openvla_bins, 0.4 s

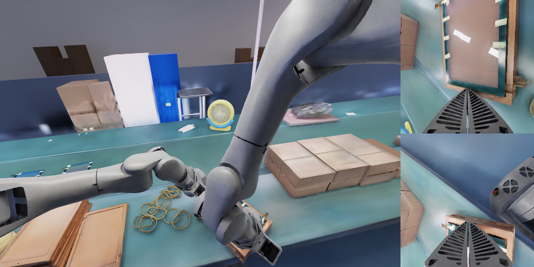R 194 339 543, 47 54 70, -60 77 -20, 0. L 41 256 701, 44 51 74, -61 77 -17, 0. Base. Camera 632, -4 -87 -50

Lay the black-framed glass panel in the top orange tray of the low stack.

129 129 126 128 127 129 0 129 128 127 127 130 128 0 128 128 128
